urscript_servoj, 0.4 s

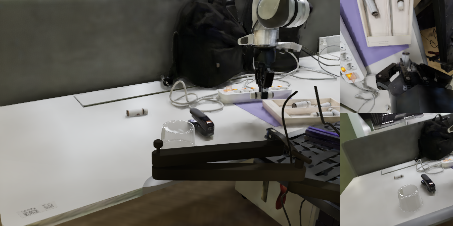R joints -30 15 33 -151 -6 154 -54, 377 53 98, -17 7 -98, -86 47 18, 23. Camera -370 870 471, 79 -47 -38, -51 -86 0
servoj([-0.5233, 0.2683, 0.5813, -2.6331, -0.1050, 2.6861, -0.9405])
rq_move(189)

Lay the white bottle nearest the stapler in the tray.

servoj([-0.6656, 0.2379, 0.5819, -2.7047, -0.0825, 2.7008, -1.1392])
rq_move(255)
